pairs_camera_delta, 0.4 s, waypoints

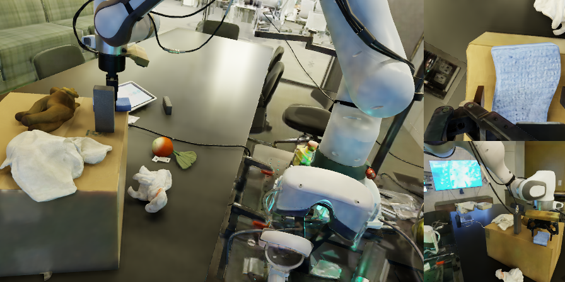R -316 -117 919, -15 85 51, 28 53 -80, 85. Camera 690, 16 -85 -51

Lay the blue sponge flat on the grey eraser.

position x=-1 y=+0 z=+0 rotation rx=-0.1 ry=-0.1 rz=+0.0 grip=-1
